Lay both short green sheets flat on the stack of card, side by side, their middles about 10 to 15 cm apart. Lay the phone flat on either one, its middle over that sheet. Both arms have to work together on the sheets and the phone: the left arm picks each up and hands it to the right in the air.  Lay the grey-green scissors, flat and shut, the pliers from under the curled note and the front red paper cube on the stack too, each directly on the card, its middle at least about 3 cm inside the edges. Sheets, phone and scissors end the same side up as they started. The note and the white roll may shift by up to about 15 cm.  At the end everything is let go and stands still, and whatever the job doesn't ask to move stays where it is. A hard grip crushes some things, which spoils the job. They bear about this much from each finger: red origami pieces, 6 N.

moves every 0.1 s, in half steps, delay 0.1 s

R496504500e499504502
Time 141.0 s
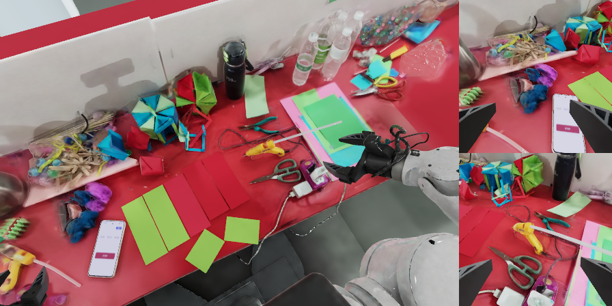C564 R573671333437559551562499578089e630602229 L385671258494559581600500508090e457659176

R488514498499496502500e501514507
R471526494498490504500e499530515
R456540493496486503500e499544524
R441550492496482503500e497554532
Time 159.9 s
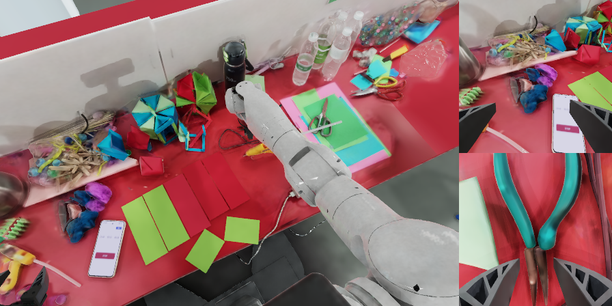C564 R519723386513596523508522403035e549640304 L385671258494559581600500508090e457659176

R500500500
R500500500
R500498500
hold
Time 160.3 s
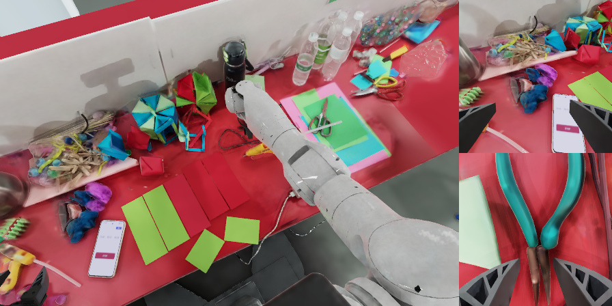C564 R519723386512597523508522403035e548639304 L385671258494559581600500508090e457659176

hold
hold
R500502500502500501486
R500504500502500501486
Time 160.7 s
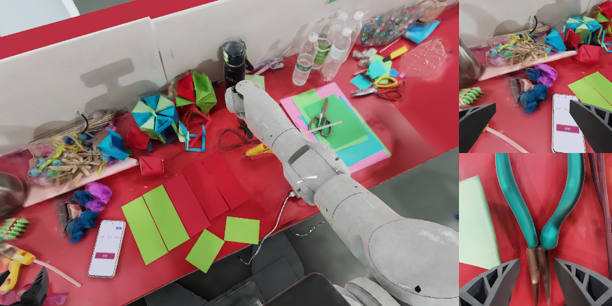C564 R519722386512597523508522403032e548639304 L385671258494559581600500508090e457659176

R503506499500500500470
R502502501500500500477
R500500500500500500481
R500500500500500500481
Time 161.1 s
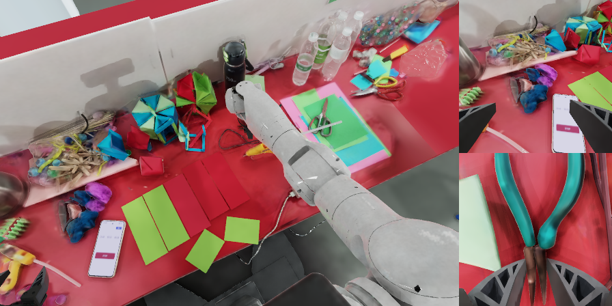C564 R519723386512596523508523403020e549639304 L385671258494559581600500508090e457659176

R500500500500500500481
R500480500
R500460500
R502446505
R500444504
R500466504
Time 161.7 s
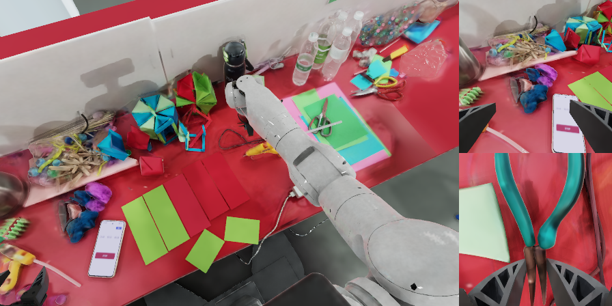C564 R519715386512597523508522403020e552640304 L385671258494559581600500508090e457659176

R500486504
R502498501
hold
hold
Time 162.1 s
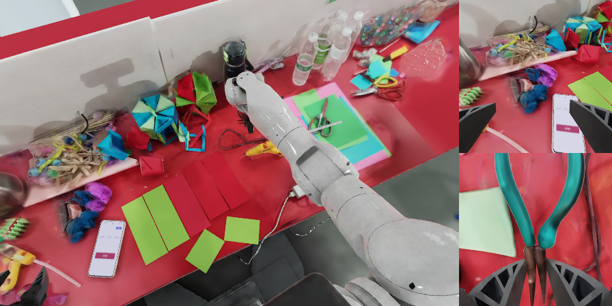C564 R519713386512597523508522403020e553640304 L385671258494559581600500508090e457659176

hold
R504498505e500500500
R514498512504496497490e502500501
R525500522504490497490e507500499
R536500530506486497490e511500501
R549500536507482495490e515502501
